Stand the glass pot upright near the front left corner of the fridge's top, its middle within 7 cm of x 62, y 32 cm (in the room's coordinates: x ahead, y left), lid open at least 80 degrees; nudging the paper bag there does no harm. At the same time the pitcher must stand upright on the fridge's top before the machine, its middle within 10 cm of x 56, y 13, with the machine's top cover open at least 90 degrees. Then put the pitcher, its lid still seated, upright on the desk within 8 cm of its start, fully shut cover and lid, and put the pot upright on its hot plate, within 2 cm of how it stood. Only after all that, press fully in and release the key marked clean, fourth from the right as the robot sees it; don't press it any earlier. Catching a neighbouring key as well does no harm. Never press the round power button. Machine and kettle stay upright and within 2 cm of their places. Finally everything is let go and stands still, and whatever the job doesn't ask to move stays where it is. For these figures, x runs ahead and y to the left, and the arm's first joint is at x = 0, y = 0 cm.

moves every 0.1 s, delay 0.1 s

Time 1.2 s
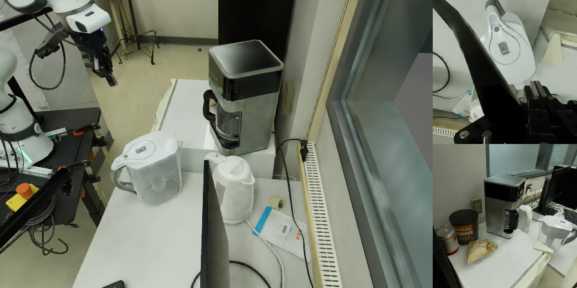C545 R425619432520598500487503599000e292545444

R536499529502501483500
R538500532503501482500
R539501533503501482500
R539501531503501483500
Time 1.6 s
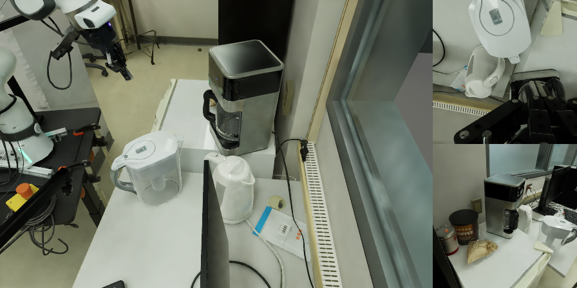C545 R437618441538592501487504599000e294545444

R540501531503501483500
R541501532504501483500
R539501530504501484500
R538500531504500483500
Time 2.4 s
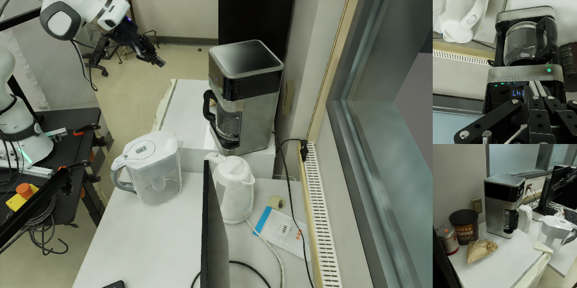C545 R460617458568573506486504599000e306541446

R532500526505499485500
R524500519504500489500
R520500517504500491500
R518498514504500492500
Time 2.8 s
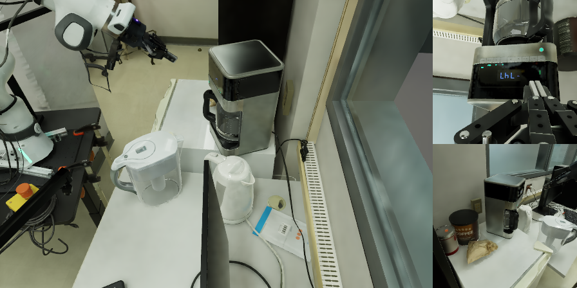C545 R466617464576564510485503599000e314540447

R517496512504500492500
R515497511503501493500
R514497510503501494500
R514497509503501494500
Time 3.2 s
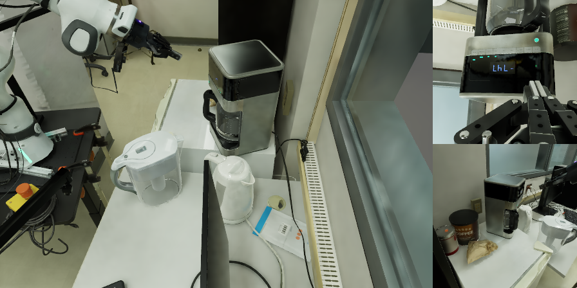C545 R470617468580558512484502599000e319540448

R514496507503501494500
R514496505502501494500
R514496504502501495500
R512496503502501497500
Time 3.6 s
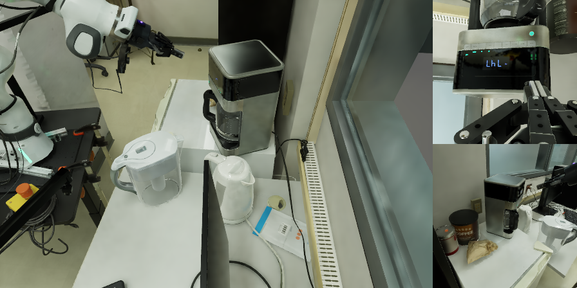C545 R471617471583554513484501599000e323540449

R510496501
R509495500
R508495500
R507495499
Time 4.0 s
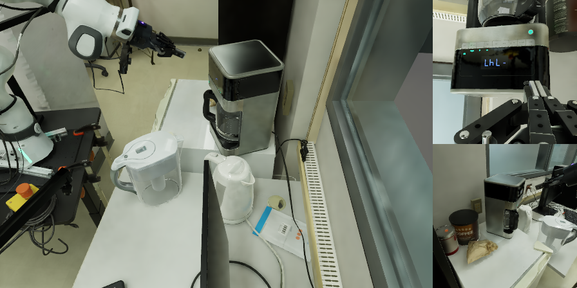C545 R472617471584553513484501599000e325540450

R507495499
R507497499
R505498499
R503500499
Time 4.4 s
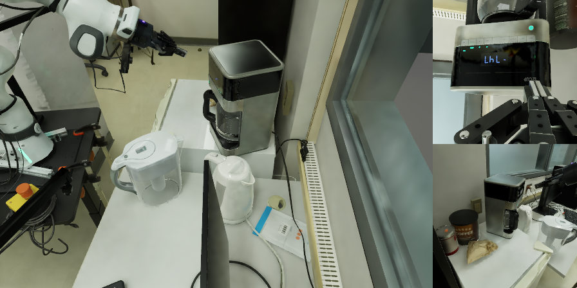C545 R474616471584552513484500599000e325540450

hold
hold
hold
hold
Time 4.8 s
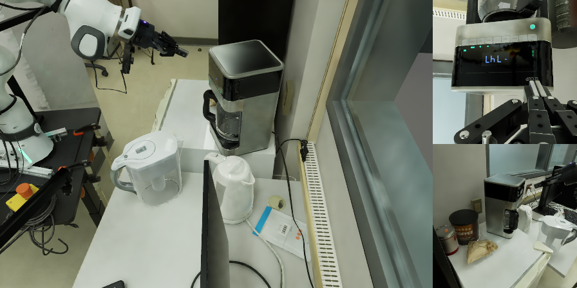C545 R474616471584552513485500599000e326540450

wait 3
R512506500500500498500
R524512501
R525513501500500498500
R530516502499500498500
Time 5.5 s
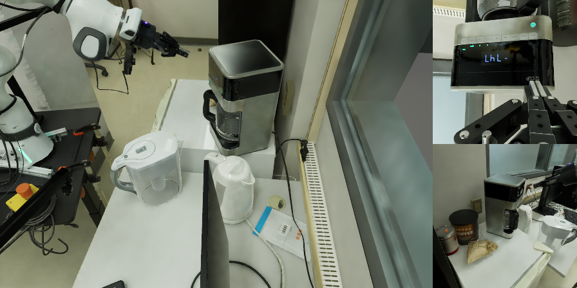C545 R476617471585551513485499599000e329540450

R531515502499500497500
R530514502498499497500
R526512501498499497500
R523509500497499498500
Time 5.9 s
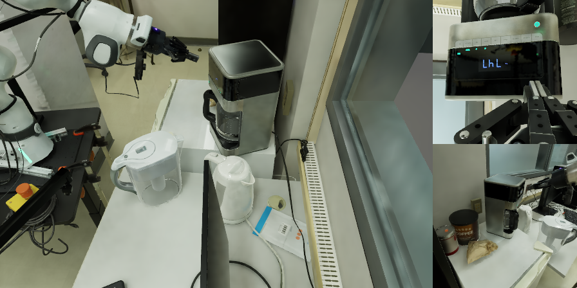C545 R484622472586548513486497599000e340542451

R520505501497499498500
R518503502497499498500
R515501502497499499500
R514501502497498499500
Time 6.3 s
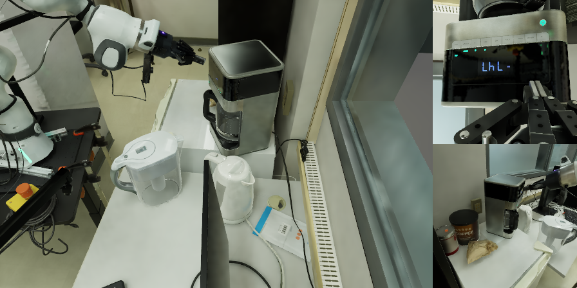C545 R489623472587548513487497599000e345543452

R513501503497498499500
R513501503497498499500
R510501502497498499500
R507501502497498500500
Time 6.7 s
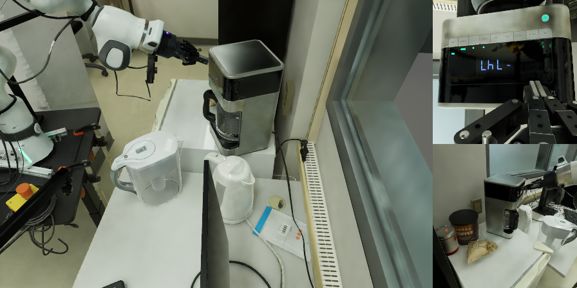C545 R492623472587547513487497599000e348544452

R505501502497498500500
R503500501497498500500
R503500501497498500500
R503500501497498500500
R503500501496498500500
R503500501496498500500
R503500501497498500500
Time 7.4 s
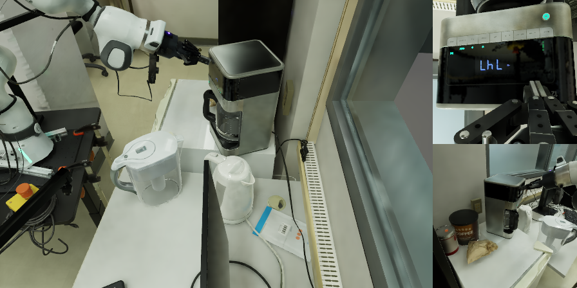C545 R492623472587547513487497599000e349544452

R503500501497498500500
R503500501497498500500
R503500501497498500500
R503500501
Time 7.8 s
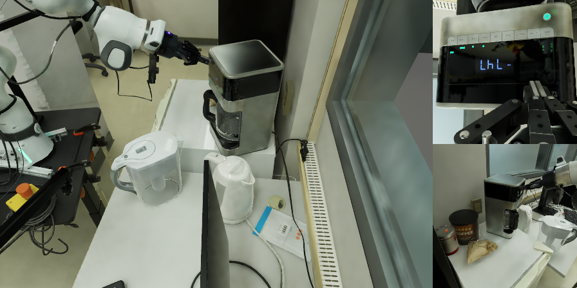C545 R492623472587547513486499599000e349544452

R503500501
R503500501
R503500501
R503500502
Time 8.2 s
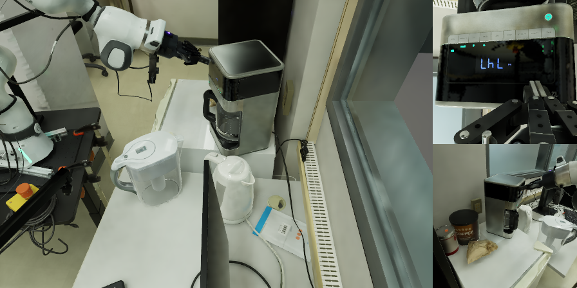C545 R492623472587547513485500599000e349544452

R502498501
R501496501
R501494501
R501492501
R501490501
R501488501
R500486501
R500484501
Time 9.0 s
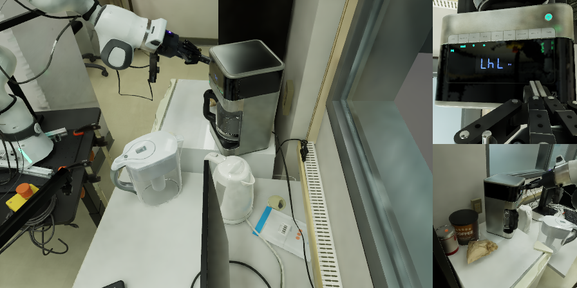C545 R493623472587548513485500599000e348544452

R501477501
R503471502
R505466502
R505464502
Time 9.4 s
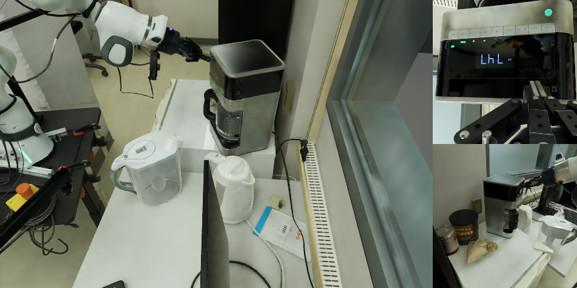C545 R494620473587548513485500599000e347544452

R503471502
R500500500
R500500500
R498504500
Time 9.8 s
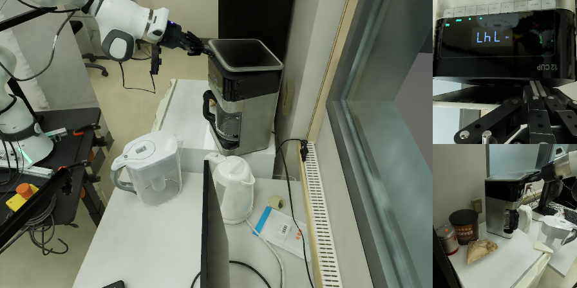C545 R495616473587548513485501599000e346543452

R497503500
R497501500
R497501500
R501490501
R505480503
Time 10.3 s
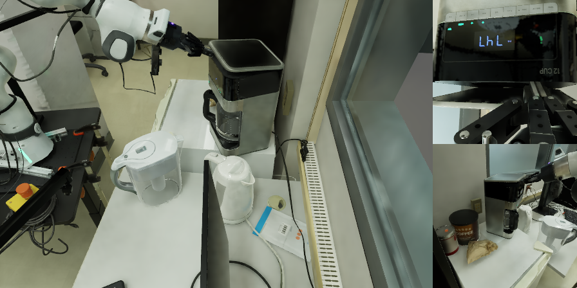C545 R495617473587548513485501599000e347544452

R509469505
R511463507
R506470506
R501480505
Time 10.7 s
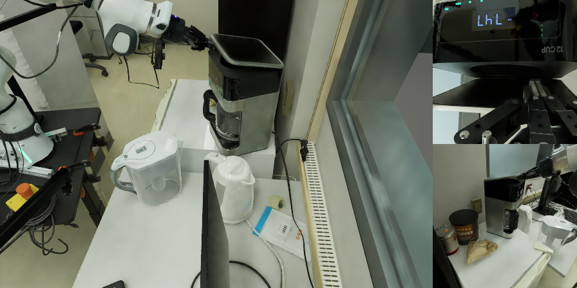C545 R500609474588547513485501599000e346544452

R496490502
R495496499
R494497499
R494497499
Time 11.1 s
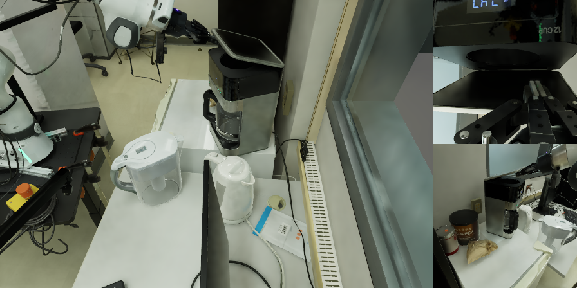C545 R500607475588547513485501599000e345543452

R494497499
R495497499
R496498499
R497500499
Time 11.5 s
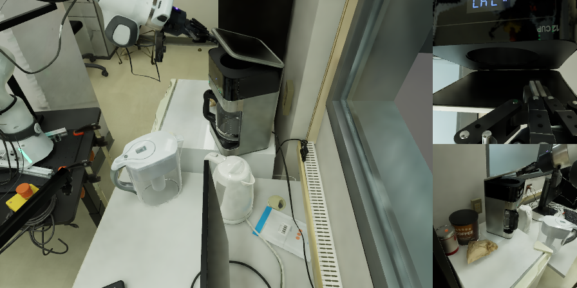C545 R499606475587547513485500599000e345543453

R497502499
R497503499
R498503499
R498502499
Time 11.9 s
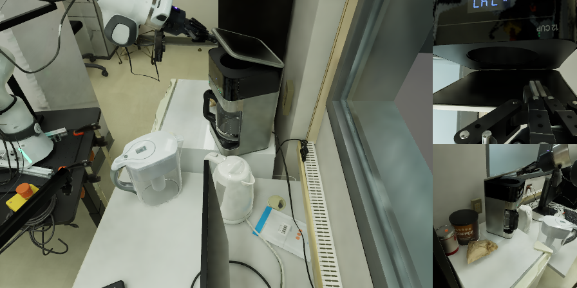C545 R499606475587548513485500599000e344543452

hold
hold
hold
hold
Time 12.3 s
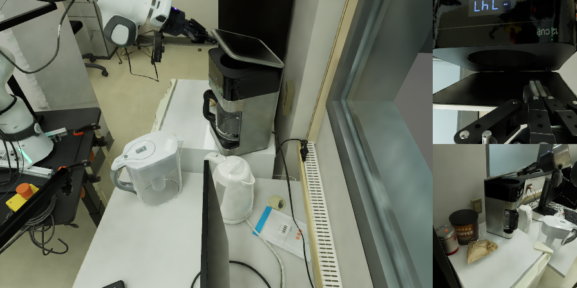C545 R498607475587548513485500599000e344543452

hold
hold
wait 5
R512490504
R524480507
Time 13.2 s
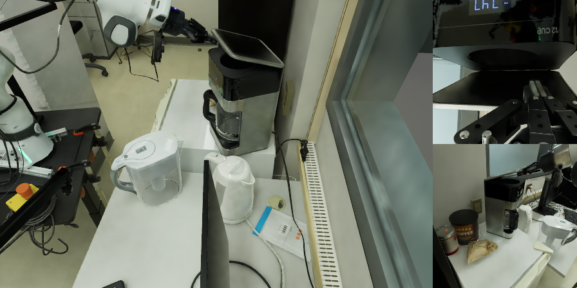C545 R498607475587547513485500599000e344543453

R538470512
R548465516500499499500
R543475516
R546483517
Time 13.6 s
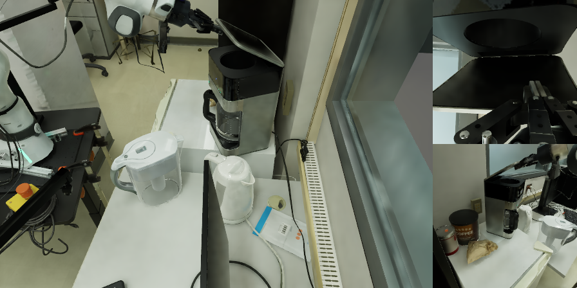C545 R506597476588546514485500599000e346544454

R550489518
R548491517
R554493519500500501500
R557496520
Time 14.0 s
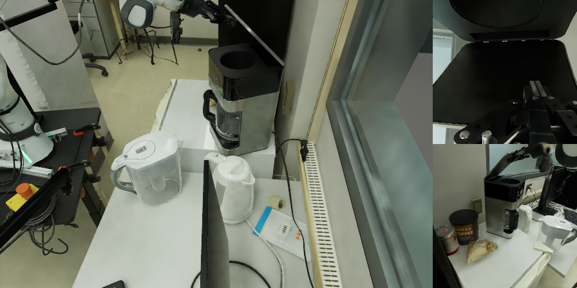C545 R515593480588546514483502599000e352546458

R548499517
R548502515502500501500
R545505514
R541505513503500502500
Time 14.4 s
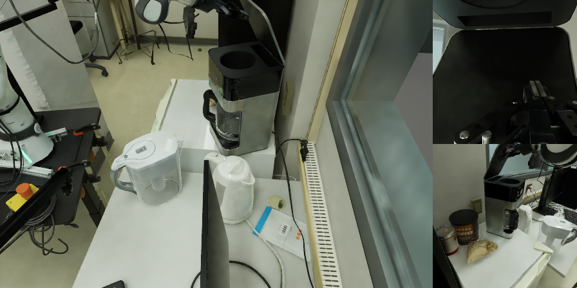C545 R525592484588546514483503598000e360550462

R538506512
R535506512
R532506511
R526506510
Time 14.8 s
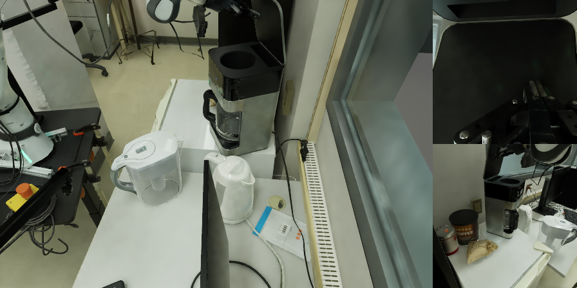C545 R532592485588546514482503598000e366554464

R523507509503500501500
R522507509503500501500
R521508509503500502500
R521508509503500502500
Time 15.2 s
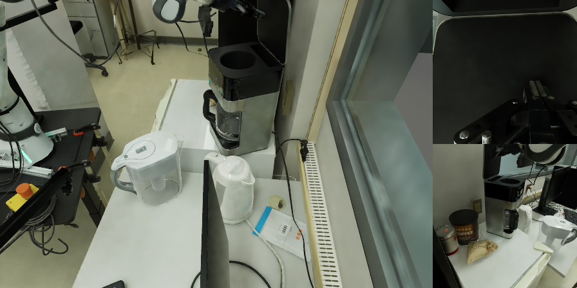C545 R535592487588545514482503598000e369556465

R521508509503500502500
R518508508503500502500
R516507506503501502500
R513507506503501502500
